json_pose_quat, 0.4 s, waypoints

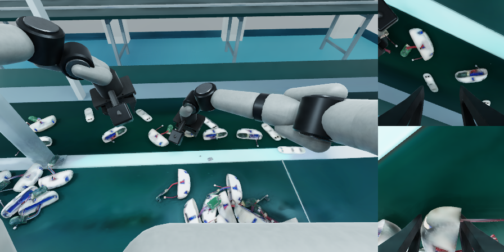R 564 51 14, 15 -9 -98, 50 87 0, 41. L 468 240 204, 20 -8 -98, -42 89 -16, 39. Base. Camera 65 57 555, 70 0 -71, 0 -100 0
{"right": {"position": [0.564, 0.051, 0.014], "rotation": [0.085, 0.256, 0.963, -0.022], "gripper": 0.041}, "left": {"position": [0.468, 0.240, 0.204], "rotation": [0.088, -0.222, 0.969, -0.063], "gripper": 0.039}, "base": [0.000, 0.000, 0.000]}

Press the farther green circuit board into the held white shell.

{"right": {"gripper": 0.056}, "left": {"rotation": [0.087, -0.222, 0.969, -0.063], "gripper": 0.040}}
